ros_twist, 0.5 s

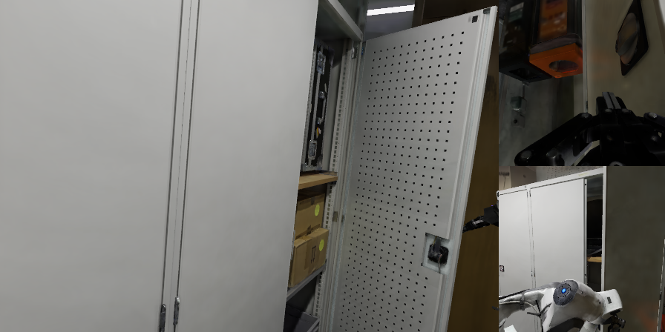R 379 -485 351, 77 -3 -64, 4 100 0, 0. Camera -147 963 652, 81 -58 -9, -57 -81 9

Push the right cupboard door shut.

twist: {linear: {x: 0.013, y: 0.039, z: 0.001}, angular: {x: -0.01, y: 0.00, z: 0.02}}
gripper: {position: 0.000}
